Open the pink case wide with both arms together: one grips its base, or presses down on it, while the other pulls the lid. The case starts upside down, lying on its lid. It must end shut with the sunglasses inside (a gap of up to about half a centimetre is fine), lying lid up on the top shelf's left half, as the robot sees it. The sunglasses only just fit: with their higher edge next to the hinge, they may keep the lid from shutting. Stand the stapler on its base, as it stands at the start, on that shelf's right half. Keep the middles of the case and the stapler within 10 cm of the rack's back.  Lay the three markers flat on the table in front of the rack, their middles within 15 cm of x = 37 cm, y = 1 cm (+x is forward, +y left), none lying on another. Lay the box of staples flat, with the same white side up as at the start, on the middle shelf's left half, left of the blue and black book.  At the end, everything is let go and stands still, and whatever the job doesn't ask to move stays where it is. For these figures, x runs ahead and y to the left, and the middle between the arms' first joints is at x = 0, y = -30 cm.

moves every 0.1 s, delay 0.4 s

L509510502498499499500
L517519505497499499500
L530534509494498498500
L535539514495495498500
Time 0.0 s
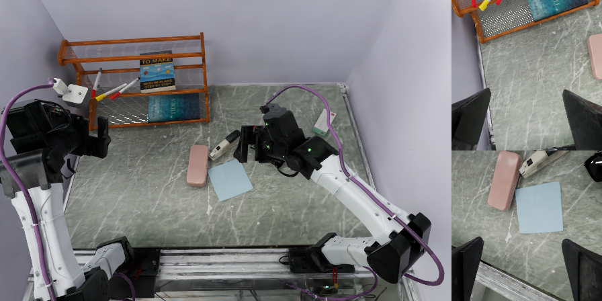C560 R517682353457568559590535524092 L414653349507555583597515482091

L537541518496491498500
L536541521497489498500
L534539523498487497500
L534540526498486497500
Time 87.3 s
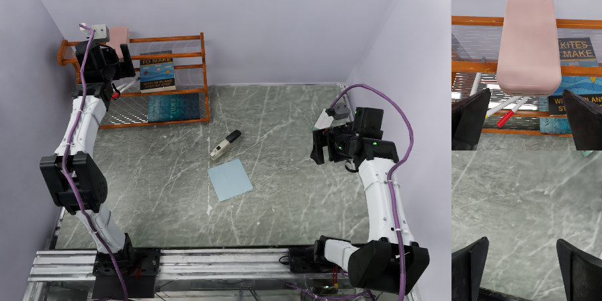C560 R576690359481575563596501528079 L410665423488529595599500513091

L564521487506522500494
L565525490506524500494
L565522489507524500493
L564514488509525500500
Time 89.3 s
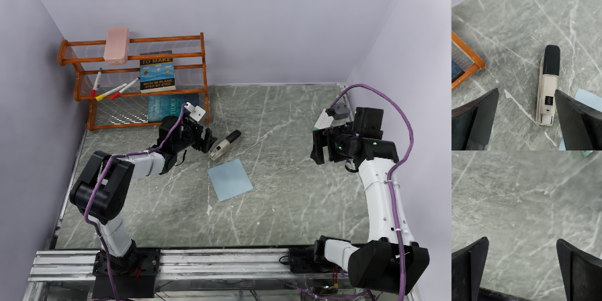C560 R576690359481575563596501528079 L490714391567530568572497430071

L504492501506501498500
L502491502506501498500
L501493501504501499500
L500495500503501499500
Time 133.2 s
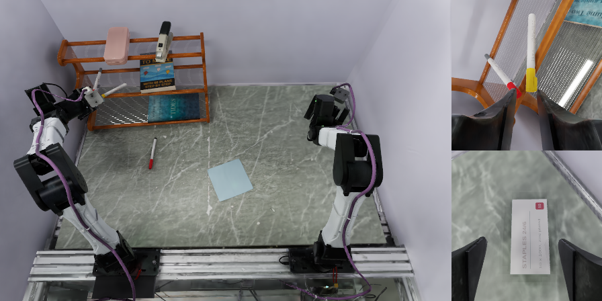C560 R599721420549541577584501446084 L386693414545535582548568445028

hold
L500504505500500500505
L501507509501500500505
L501507509
L501505512
L499501512
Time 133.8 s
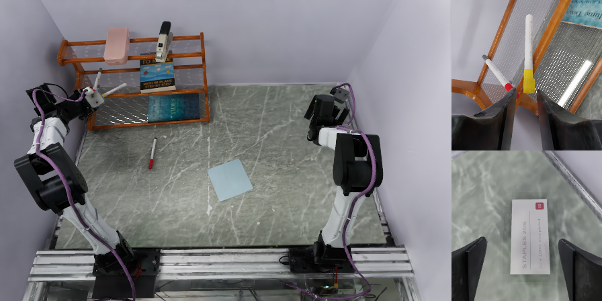C560 R599721420549541577584501446084 L386694414546535582548568444029

L498500513503499502500
L496498511502498501500
L495497511502498501500
L495496511503497502500
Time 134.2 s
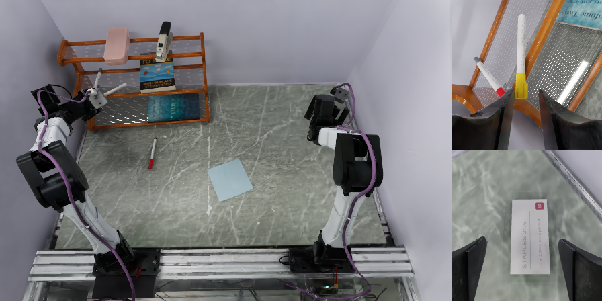C560 R599721420549541577584501446084 L388697416547536581547567443032

L495498513503497502500
L496500513502497501500
L494500511501497501500
L492497509501496501500
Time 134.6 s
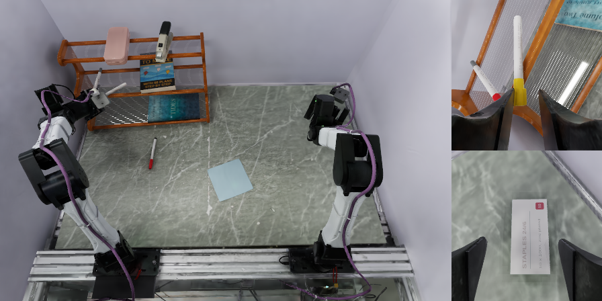C560 R599721420549541577584501446084 L388699417548536580547567442032

L492494506502496502500
L492494505502496501500
L492494505502496501500
L492494505501496501500
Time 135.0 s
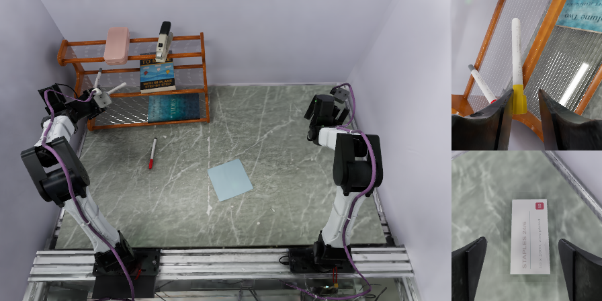C560 R599721420549541577584501446084 L389701420549535580546567442032

L493495504501496501500
L494496503501497501500
L496498502
L498499500
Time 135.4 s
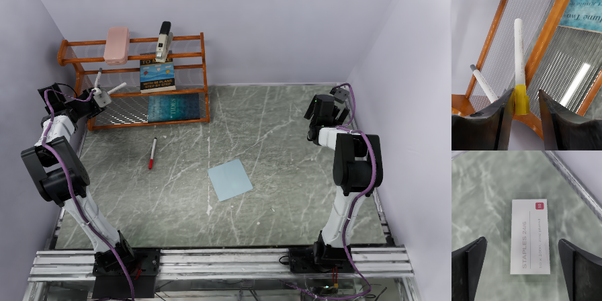C560 R599721420549541577584501446084 L389700420548535581547568443032

hold
hold
hold
L501501499500500500495
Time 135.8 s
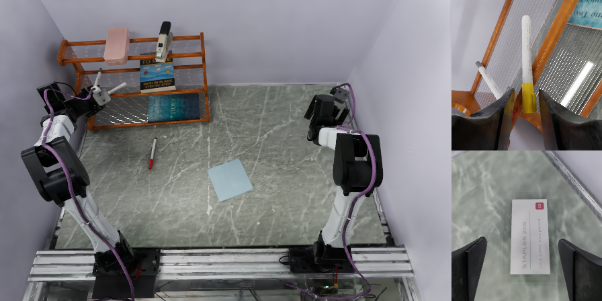C560 R599721420549541577584501446084 L388699421546534582547569445032

L501500499500500500495
L501501499500500500490
L500501499499500500490
L501501499499500500490
L500501499499500500490
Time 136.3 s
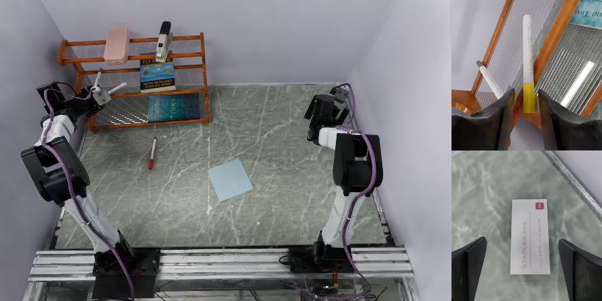C560 R599721420549541577584501446084 L387699421546534582547569445028

L501501499499500500491
L501501499499501500493
L501501499499501500494
L501501499499500500495
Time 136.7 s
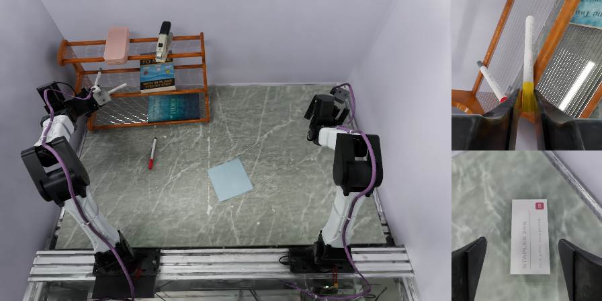C560 R599721420549541577584501446084 L387699421545534582547569445016

L501501499499500500495
L501501499499500500505
hold
hold
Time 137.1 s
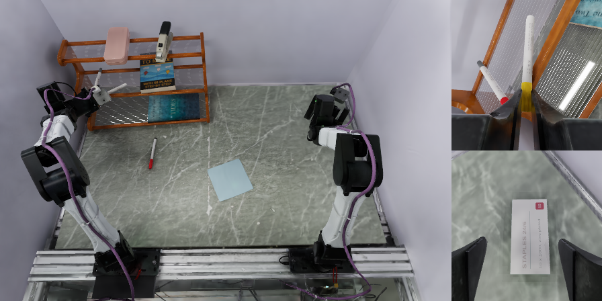C560 R599721420549541577584501446084 L387699421545534582547569445013

hold
hold
hold
hold
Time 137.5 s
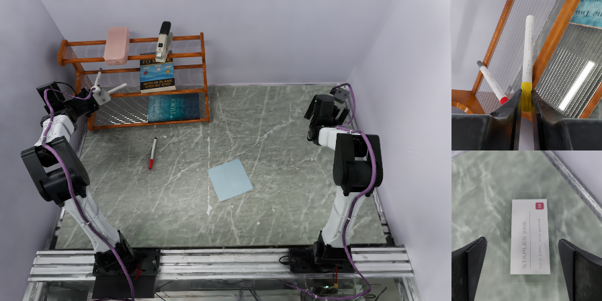C560 R599721420549541577584501446084 L387699421545534582547569445013

L502489494500500500490
L503476488
L506476474
L507477462
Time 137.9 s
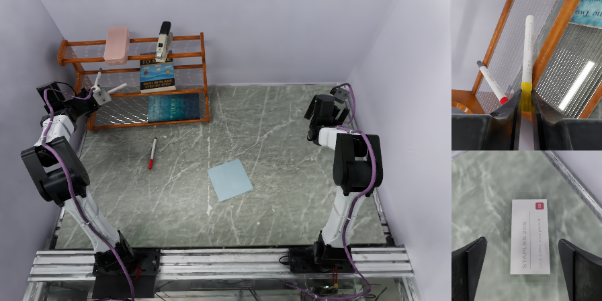C560 R599721420549541577584501446084 L387699421545534582547569445013

L507482456503501501490
L507489454503501501490
L503493454504501501490
L505495453504502500490
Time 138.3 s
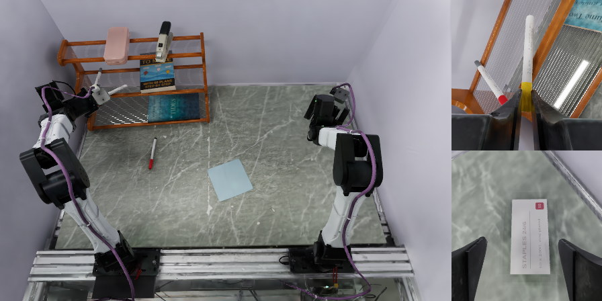C560 R599721420549541577584501446084 L389696417546537581548566443013

L505493465504503500490
L507491466505503500490
L508493464505503499490
L511498454504502498490
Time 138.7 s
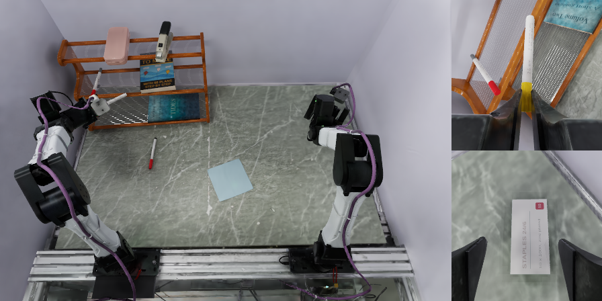C560 R599721420549541577584501446084 L392695403544538581548566443013

L508495464504502498490
L513501470503497494490
L517511474500492489490
L515515479499492489490
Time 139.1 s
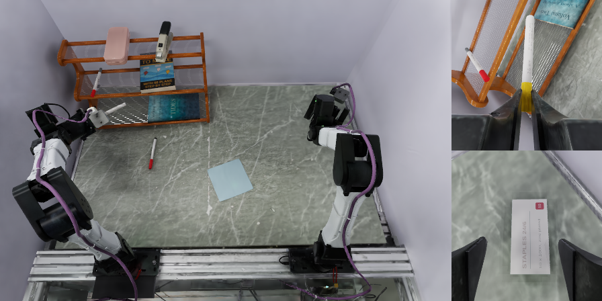C560 R599721420549541577584501446084 L393695390543539581549566443013

L512513489499487488490
L507509500500483489490
L511517500499479486490
L511519501498477485490
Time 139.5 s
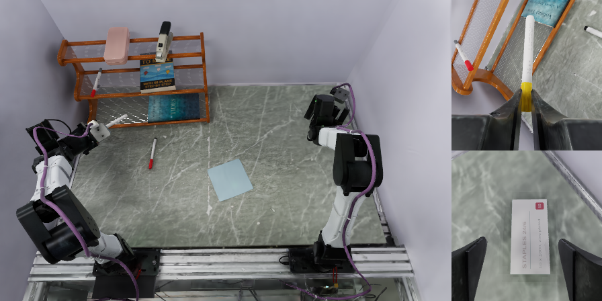C560 R599721420549541577584501446084 L398697380542539582555561443013

L507516502498475484490
L505514504499474484490
L505514503499473484490
L506515503500473484490
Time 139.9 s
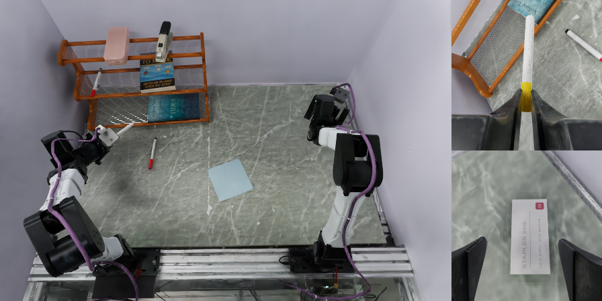C560 R599721420549541577584501446084 L403705376535541584569549447013

L506514503500472484490
L505513503500472484490
L505513504500472483490
L505516503500471483490
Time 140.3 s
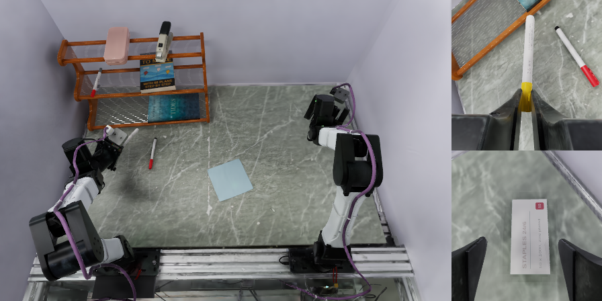C560 R599721420549541577584501446084 L409715374524546586585533459013

L505520503500472483490
L505522502500474484490
L501520504502478487490
L498516506504482490490
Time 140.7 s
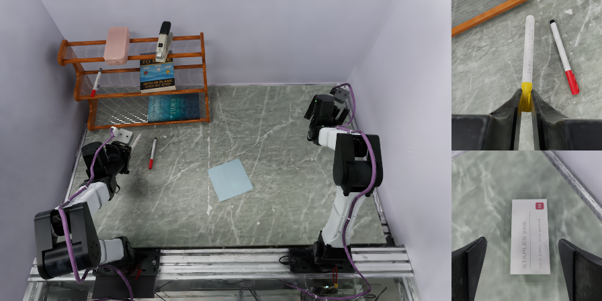C560 R599721420549541577584501446084 L415723372510551585597516480013

L497510508506486493490
L496505509508491496490
L497502510509494498490
L497502509509496499490
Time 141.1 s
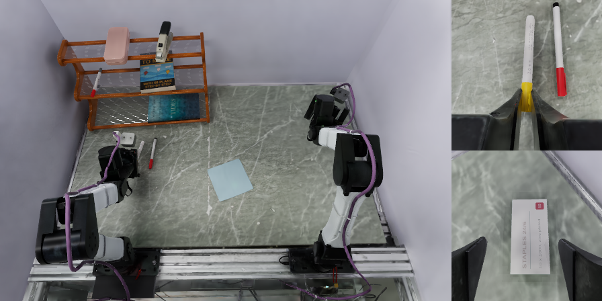C560 R599721420549541577584501446084 L418732370501558582600505496013

L497503507508497499490
L498505504506498499490
L498505502505498499490
L498503501504498499490
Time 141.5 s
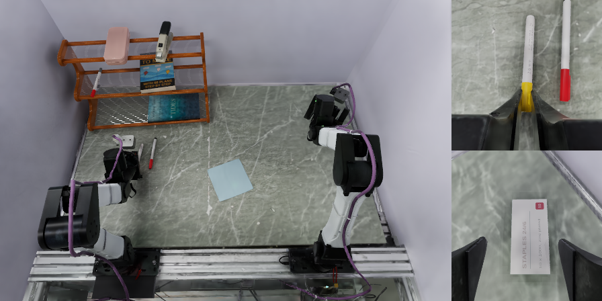C560 R599721420549541577584501446084 L418736370497558582600501503013

L498503499503498499490
L498502498503498499490
L498502498502498499490
L498502498502498499517
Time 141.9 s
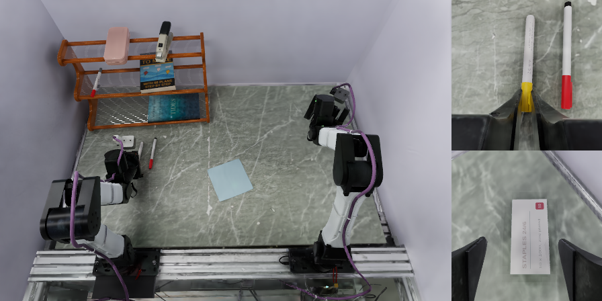C560 R599721420549541577584501446084 L418737372496555584600501504013

L499502499502498499517
L499501500502499499515
hold
hold
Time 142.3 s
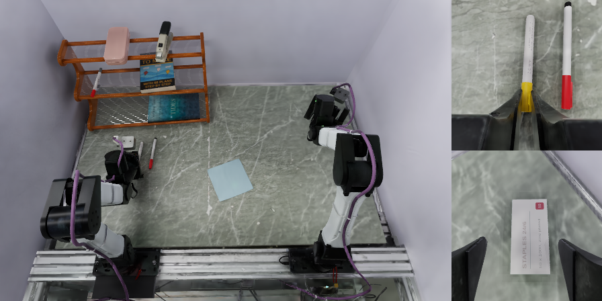C560 R599721420549541577584501446084 L418737372496554584600500504013

hold
hold
L501496501
L501493501
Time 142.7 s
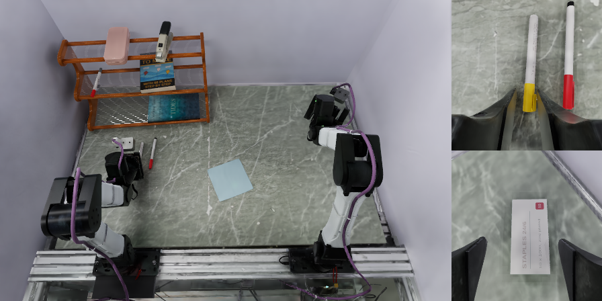C560 R599721420549541577584501446084 L417738372495553585600500506028

L501493501
L501494501
L501494501
L501494502
L501493502
L501493502
L501494502
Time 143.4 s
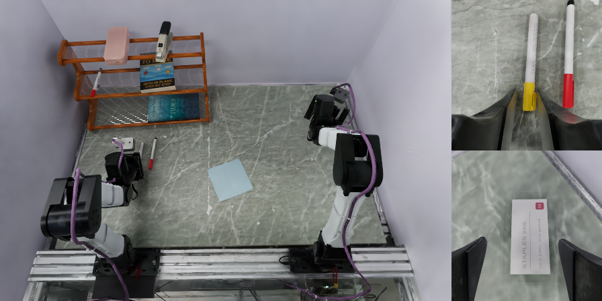C560 R599721420549541577584501446084 L418738371495553585600500506028

L501494503
L501495504
L500496504
L500496504
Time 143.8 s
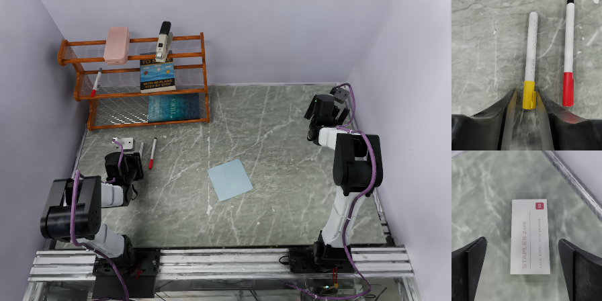C560 R599721420549541577584501446084 L418738371495554584600500506028

L500496504
L500495504
L498478505
L496460506
L483449515503500501500
L470451521503500501500
L458468523499500501500
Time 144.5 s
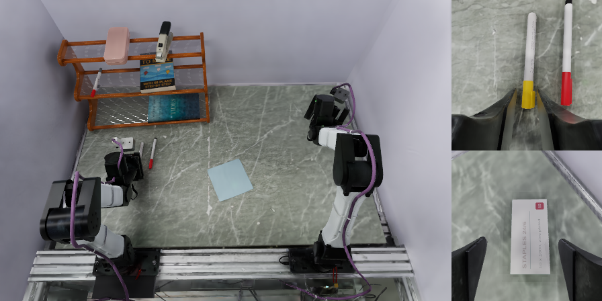C560 R599721420549541577584501446084 L418737371496554584600500505028

L456481523496502501500
L459482526497505500500
L460480528499506500500
L460477530500506500500
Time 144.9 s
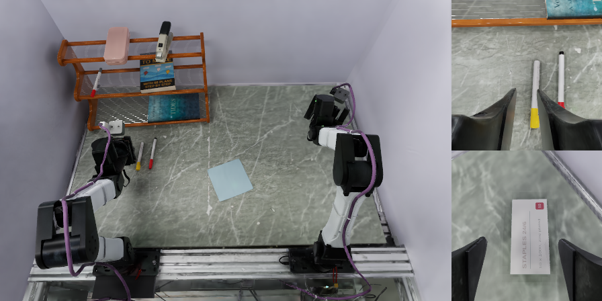C560 R599721420549541577584501446084 L412716380494543590600500507028

L460475531501506501500
L463478530501506501500
L466482528501505500500
L474492526499504500500
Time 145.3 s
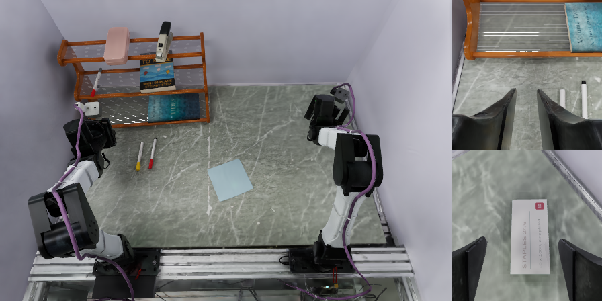C560 R599721420549541577584501446084 L397705390493540592600500508028

L480499527498504499500
L488509530497503499500
L492515532497502499500
L495520532497501499500
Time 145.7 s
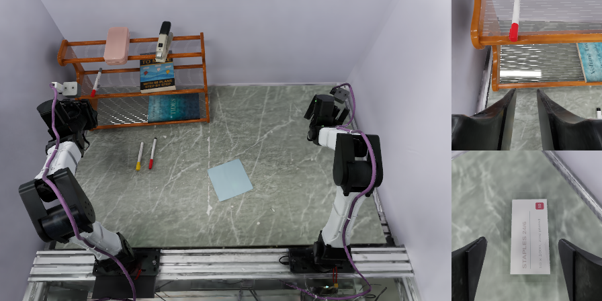C560 R599721420549541577584501446084 L383691402495533594600501505028

L498521532496501499500
L500517522497500499500
L501514513497500499500
L499512503497499499500
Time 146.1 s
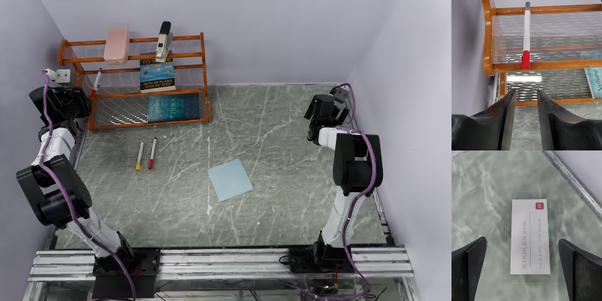C560 R599721420549541577584501446084 L379690411497532595600501503028

L497511501497498500500
L497511501497498500500
L497511501497498500500
L497511501
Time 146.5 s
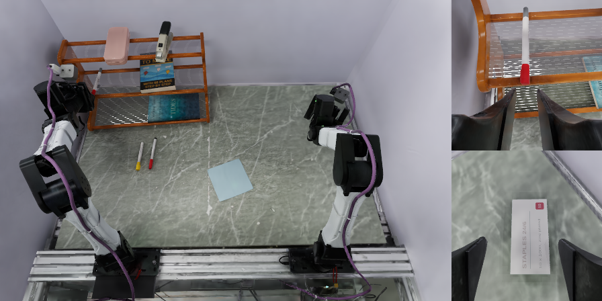C560 R599721420549541577584501446084 L379692417499533595600500501028

L498509501
L499506501
hold
L501498501
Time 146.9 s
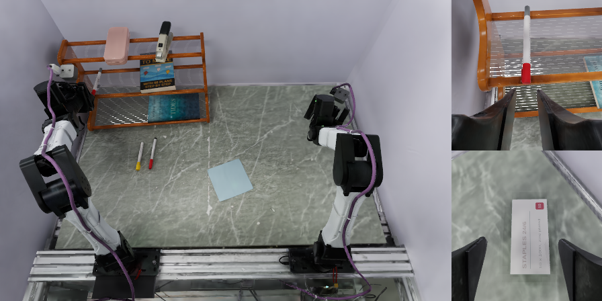C560 R599721420549541577584501446084 L378693417498534594600500502028

L501498501
L501498500
hold
hold
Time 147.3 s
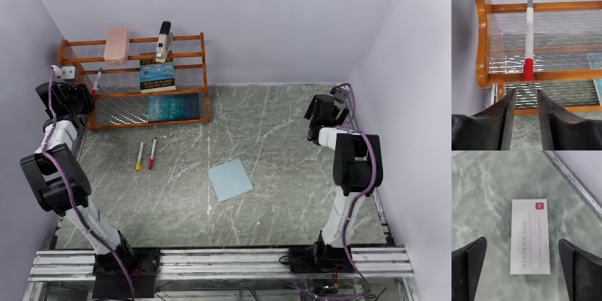C560 R599721420549541577584501446084 L378696417497536593600500503028

hold
L500499508501501500500
L500499515501502500500
L500500521501503500500
L502503520500503500500
L503506516499503499500
L504508511498503499500
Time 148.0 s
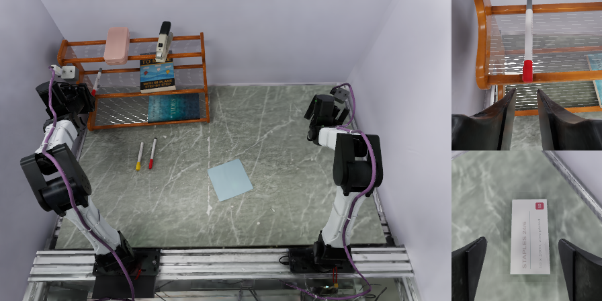C560 R599721420549541577584501446084 L378694419497535594600500503028

L503509508498502499500
L503510507
L503511506
L503510505
